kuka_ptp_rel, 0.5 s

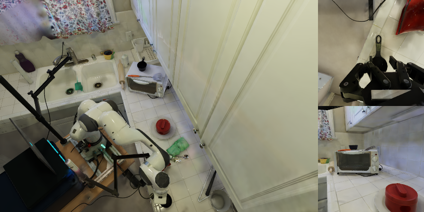R joints -65 25 -21 -99 11 119 2, 78 -638 100, -1 7 -100, 100 -3 -1, 54. Camera -72 -787 1290, 42 42 -81, 70 -71 0

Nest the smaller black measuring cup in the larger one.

PTP_REL {A1 0.16, A2 1.47, A3 0.23, A4 -3.08, A5 1.45, A6 4.57, A7 -0.67}
GRIP(53.2)
